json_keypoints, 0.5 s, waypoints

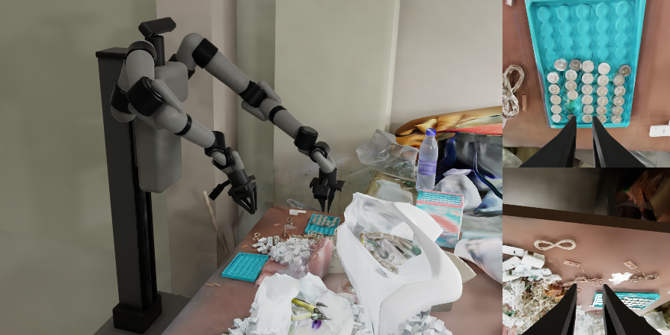R 351 -90 75, 42 5 -91, -11 99 0, 21. L 553 45 51, 0 -1 -100, -100 -3 0, 13. Camera 927 -1648 819, -33 88 -34, 94 35 0
{"right": {"points": [301.3, -95.3, 184.0, 353.4, -110.1, 75.0, 349.1, -69.6, 75.1]}, "left": {"points": [552.3, 45.8, 171.3, 535.8, 44.1, 51.3, 569.2, 45.1, 51.3]}}

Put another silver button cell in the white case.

{"right": {"points": [301.3, -95.3, 184.0, 353.4, -110.9, 75.0, 349.0, -69.1, 75.0]}, "left": {"points": [550.8, 47.3, 165.2, 533.8, 46.1, 45.3, 566.8, 47.2, 45.1]}}
